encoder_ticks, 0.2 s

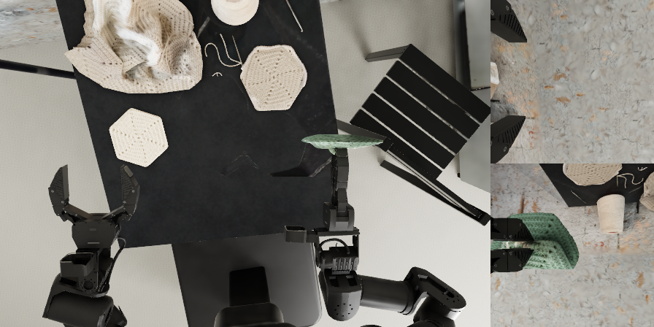R joints 15 -57 44 -151 86 75 24, 416 -276 264, 98 -16 -9, 9 -1 100, 10. L joints -3 28 17 -152 50 56 19, 507 229 399, 99 -16 -1, -16 -99 -3, 108. Camera 610 -58 1194, -20 0 -98, -15 -99 3
2218,1404,2550,332,3026,2899,2324,10,2009,2368,2238,323,2620,2688,2260,108

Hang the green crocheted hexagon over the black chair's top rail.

2248,1402,2521,335,3040,2949,2333,0,2009,2368,2238,323,2620,2688,2260,108
